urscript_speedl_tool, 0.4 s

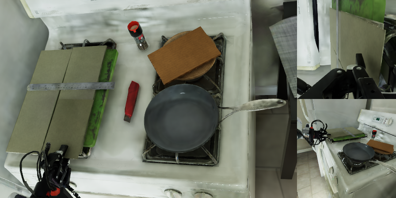R -500 841 355, 17 22 96, -3 97 -22, 26. Camera 901, -24 84 49, 96 28 0

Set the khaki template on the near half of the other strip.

speedl(in_tool([-0.001, 0.000, 0.000, 0.00, 0.00, 0.00]), a=5)
rq_move(181)
